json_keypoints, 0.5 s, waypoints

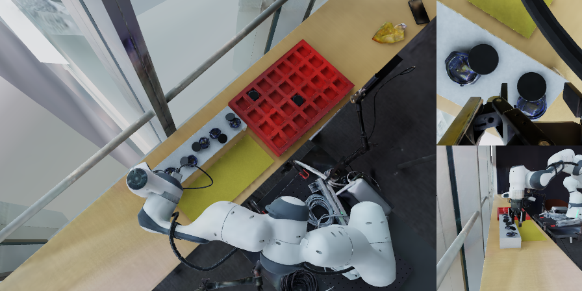R 633 415 133, -1 -3 -100, -53 85 -1, 67. Camera 341 362 1466, 20 -19 -96, -67 -74 1
{"arm": {"points": [634.5, 418.0, 253.4, 655.8, 378.2, 134.1, 609.8, 451.5, 132.8]}}

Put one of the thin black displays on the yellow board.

{"arm": {"points": [646.9, 426.6, 203.8, 674.2, 392.9, 83.8, 618.0, 459.3, 83.9]}}
